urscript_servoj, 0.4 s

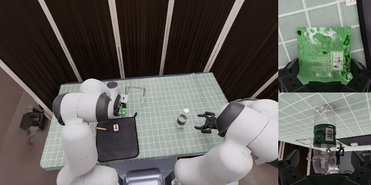R joints -13 3 -35 -152 59 107 -20, 338 -355 146, 38 78 -50, -90 44 1, 85. L joints -5 26 -2 -133 2 158 46, 511 186 8, -1 0 -100, -99 17 1, 82. Camera -85 20 1101, 57 0 -82, -2 -100 -2
servoj([-0.2289, 0.0534, -0.6049, -2.6481, 1.0272, 1.8671, -0.3564]) # right
rq_move(1) # right
servoj([-0.0877, 0.4472, -0.0299, -2.3169, 0.0420, 2.7584, 0.7965]) # left
rq_move(10) # left

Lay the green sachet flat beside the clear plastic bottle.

servoj([-0.0896, 0.3470, -0.0495, -2.3429, 0.0251, 2.6827, 0.7901]) # left
rq_move(36) # left
